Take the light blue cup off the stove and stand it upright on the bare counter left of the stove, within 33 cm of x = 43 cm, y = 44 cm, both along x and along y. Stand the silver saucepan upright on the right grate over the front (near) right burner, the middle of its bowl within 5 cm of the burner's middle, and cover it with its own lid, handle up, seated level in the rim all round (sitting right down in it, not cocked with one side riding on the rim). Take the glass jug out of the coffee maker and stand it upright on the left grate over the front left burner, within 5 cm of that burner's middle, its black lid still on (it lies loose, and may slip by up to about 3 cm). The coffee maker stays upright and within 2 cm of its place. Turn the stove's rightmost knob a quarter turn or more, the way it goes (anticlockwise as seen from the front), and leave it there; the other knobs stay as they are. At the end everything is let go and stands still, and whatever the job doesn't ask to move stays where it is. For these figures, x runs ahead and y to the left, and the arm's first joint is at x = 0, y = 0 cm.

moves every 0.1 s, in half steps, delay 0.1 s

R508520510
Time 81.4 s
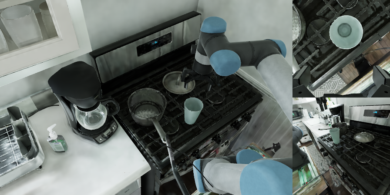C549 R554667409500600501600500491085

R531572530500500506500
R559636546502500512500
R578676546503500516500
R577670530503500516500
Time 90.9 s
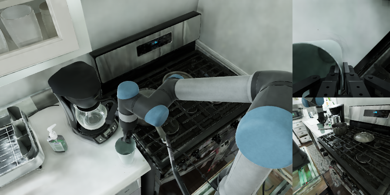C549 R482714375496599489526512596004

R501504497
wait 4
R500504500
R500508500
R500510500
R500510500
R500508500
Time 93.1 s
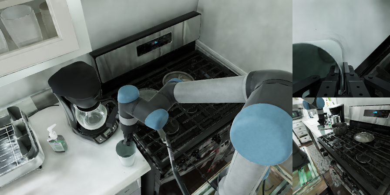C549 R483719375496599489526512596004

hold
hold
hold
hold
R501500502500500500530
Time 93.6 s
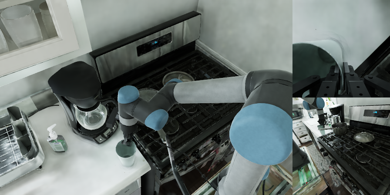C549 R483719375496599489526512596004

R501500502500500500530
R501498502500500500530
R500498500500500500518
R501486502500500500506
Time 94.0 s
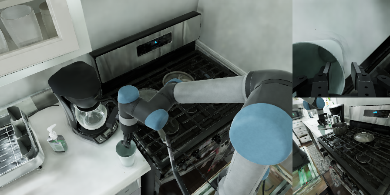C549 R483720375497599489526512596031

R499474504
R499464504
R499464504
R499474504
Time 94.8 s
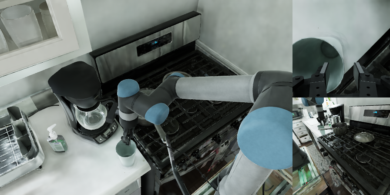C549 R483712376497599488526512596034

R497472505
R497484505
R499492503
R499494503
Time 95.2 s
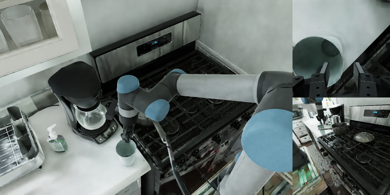C549 R483708376497599488526512596034

R499494503
R499496503
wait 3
R517494534510496499500
R559482611532484496500
R603468675551476490500
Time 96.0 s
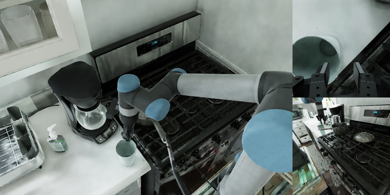C549 R485707380497600492524508597034

R605466661549478488500
R563480585527488491500
R520496523508496498500
R501504497
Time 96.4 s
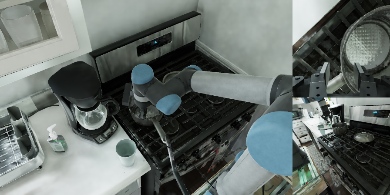C549 R499702404502599517513483598034

hold
R501504497
R501504497
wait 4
R499512503
R499524504500502500500
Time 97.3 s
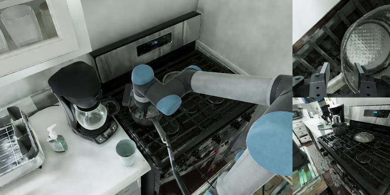C549 R499702404502599516513483598034

R499534504
R500534506500504500500
R500532506
R500530506
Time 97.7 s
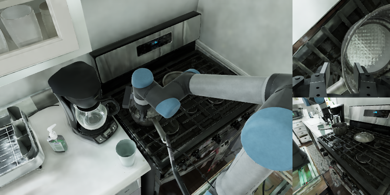C549 R499707404502599517514483598034

R501526504499502498500
R502524506
R502522506
R501520504
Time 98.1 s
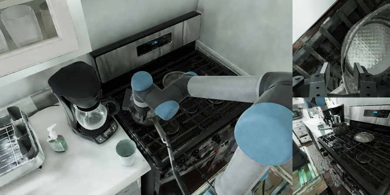C549 R499712405503599516515483597034

R501518504
R501516504
R501516504
R501514502
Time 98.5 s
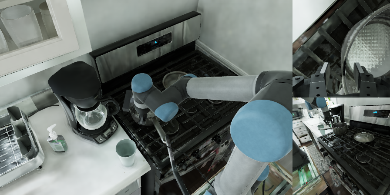C549 R499715406503599516515483597034

R501514504
R501512504
R503512503
R503510501
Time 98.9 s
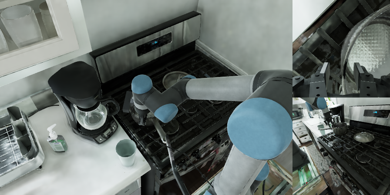C549 R499717406503599516515483597034

R503508501
R501508502
R501508502
R501508502
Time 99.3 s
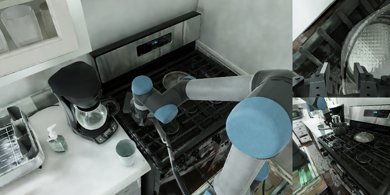C549 R499718406503599516515483597034

R501508502
R503508501
R503508501
R503508501
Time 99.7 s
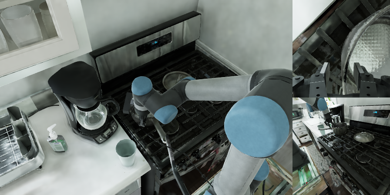C549 R499719406503599516515483597034

R501508502
R501508502
R501508502
R501506502
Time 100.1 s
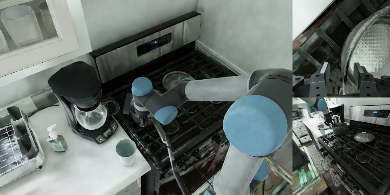C549 R499720406503599516515483597034

R503504501
hold
hold
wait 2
R501500502500502500466
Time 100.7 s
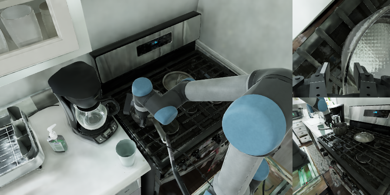C549 R499720406503599516515484597034

R501500502500502500466
R501500502500500500468
R498500501500500500483
R498500501500500500495
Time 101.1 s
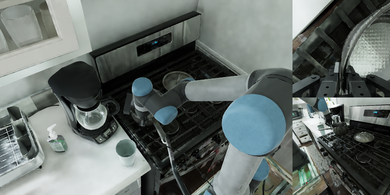C549 R500721407503599516515484597005

R498500501500500500495
R500500500500500500495
hold
hold
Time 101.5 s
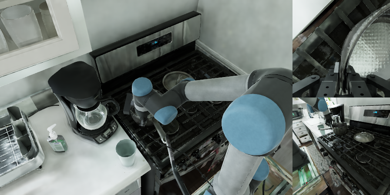C549 R500721407503599516516484597005

hold
hold
R500488500
R500476500
R500464500
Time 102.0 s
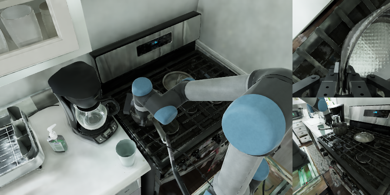C549 R500720406503599516516484597005

R498462501
R497470503
R497482503
R497490503
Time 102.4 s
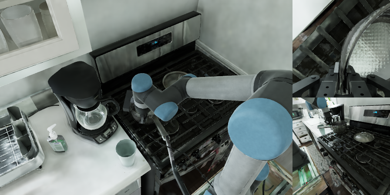C549 R500715406504599515516484597005

R497492503
R497492503
R499494503
R498496501
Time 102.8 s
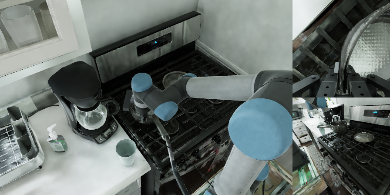C549 R500715406503599516516484597005

hold
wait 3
R513496515501504502495
R551490547500514500495
R606484587500528500495
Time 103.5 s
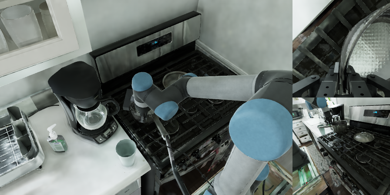C549 R501714408503599516517484597005

R661480612500540500495
R698478616500548500495
R711478599500550500495
R701482575499546498495
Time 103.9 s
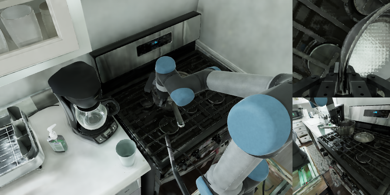C549 R528710427506599516540483590005

R669488546499538498495
R611494523497524499495
R552500504498512501495
R514504498
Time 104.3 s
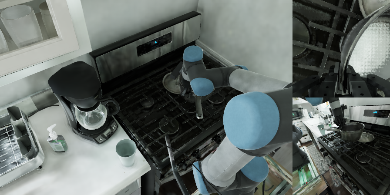C549 R555707436510598514559483579005

R503506495
R501504496
R501504496
R501504496
R501504497
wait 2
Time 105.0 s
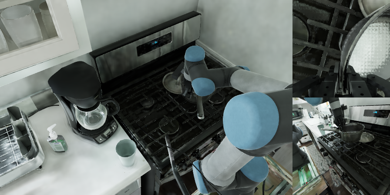C549 R556707436510599514559483579005

hold
R533510529500508500495
R611530590500530500495
R693550635500548500495
R692548618502546499495
R612526560502526499495
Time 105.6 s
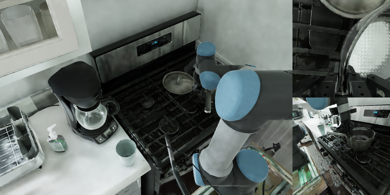C549 R577713451512599511573483566005

R533506519502508499495
R501496504
R499496504
R499496504
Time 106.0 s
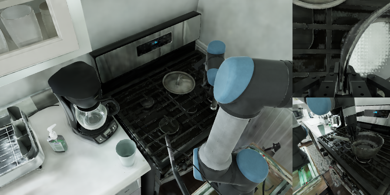C549 R586715455513599511578483561005

R499496504
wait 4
R500504500
R500508500
R500510500
R499510498
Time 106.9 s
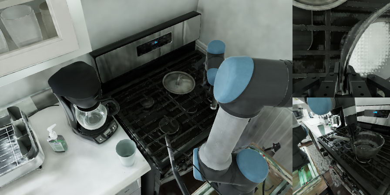C549 R586716456513598511578482561005

R499510498
R499510496
R499510496
R501510496
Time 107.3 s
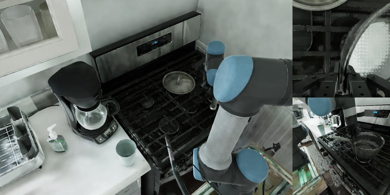C549 R586717456513598511578482561005

R501510497
R501510497
R499510496
R499512496
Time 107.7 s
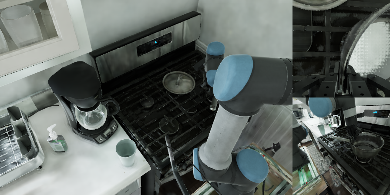C549 R586718456513598512578482561005

R501512496
R501510497
R501510496
R501510496
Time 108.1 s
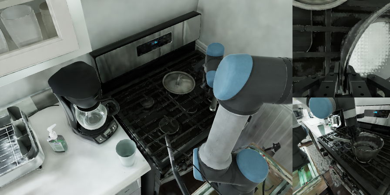C549 R586719456513598511578482561005

R501508497
R501504497
R499504498
hold
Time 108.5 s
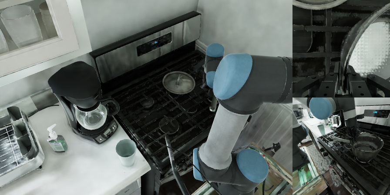C549 R586720456513598511578482561005

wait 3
R502500499500500500527
R502500499500500500527
R500500500500500500526
R499500498498500501515
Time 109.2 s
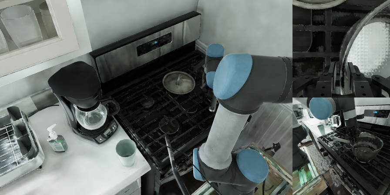C549 R587720456513598511578482561023

R497488497
R497476497
R495466497
R495466497
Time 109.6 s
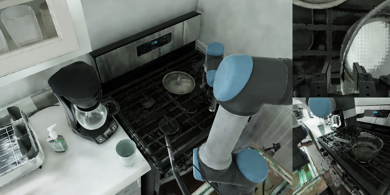C549 R586717456513599511578483561032

R495472497
R495472497
R492470496
R492466496
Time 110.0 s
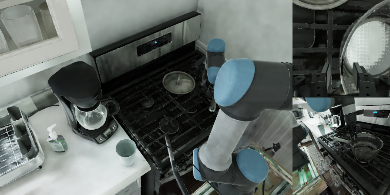C549 R586712455513599510578483561032

R492466496
R495472497
R496470499
R498468501
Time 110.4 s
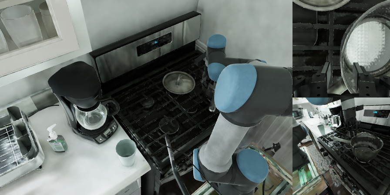C549 R585707454513599511578483561032

R498464501
R498464501
R498464501
R498476501
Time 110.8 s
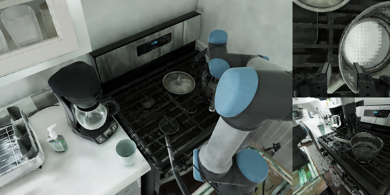C549 R585701454513599511578483561032

R498488501
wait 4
R497500503
R494502508501506502500
R489504516501514504500
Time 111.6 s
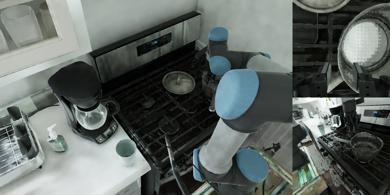C549 R584699455513599511578483560032

R481506525502522506500
R473508534502528506500
R467512540501532508500
R462516546499538509500
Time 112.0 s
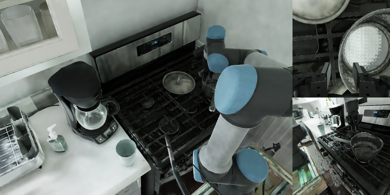C549 R581700459512599510586485549032

R459518549499542511500
R453522551499546511500
R450524552499548511500
R446528553497548509500
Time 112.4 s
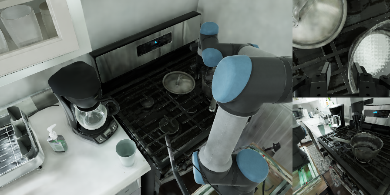C549 R574703468508599508597490524032

R445530551497548509500
R443534550497548509500
R443534546496548508500
R445534543496546508500
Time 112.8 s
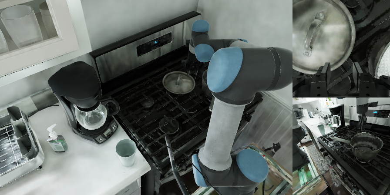C549 R564707477504600505600496495032

R447534538496542506500
R452534533496538506500
R456530527495532504500
R465526522497528503500
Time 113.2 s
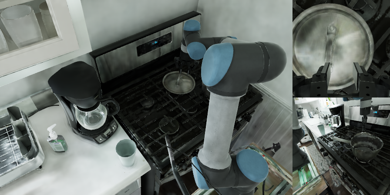C549 R555713484502600502595499469032

R473520515497520503500
R484514509499512503500
R491508505
R496506501
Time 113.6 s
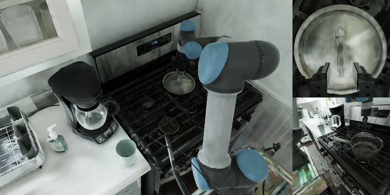C549 R551715487500600500591500458032

R498506501
R497504499
R497504499
R499504498
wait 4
R500510500498498501500
R503516501498496501500
R503520501500494500500
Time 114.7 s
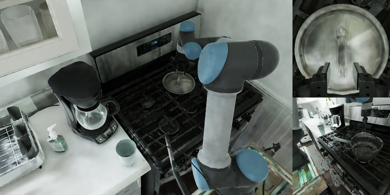C549 R551717487500600500591500459032

R503516503500494500500
R503514501500494500500
R503510501
R502508499
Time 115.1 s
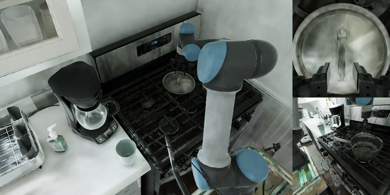C549 R551719487500600500592500462032

R500510500
R500510500
R500510500
R502510499
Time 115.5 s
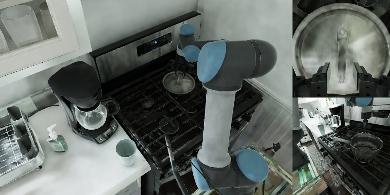C549 R551721487500600500593500462032

R502510499
R502508499
R500508500
R500508500
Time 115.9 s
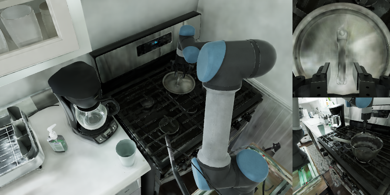C549 R551722487500600500593500462032

R500508500
R501506497
R501506497
R501506497
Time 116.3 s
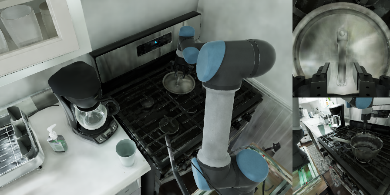C549 R551723487500600500593500462032

R500506500
R500508500
R500508500
R500508500
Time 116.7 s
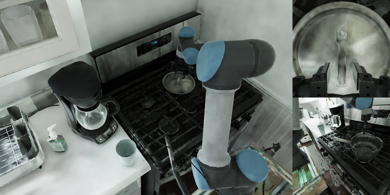C549 R551724487500600500593500462032

R502504499
R502504499
R501502497
hold
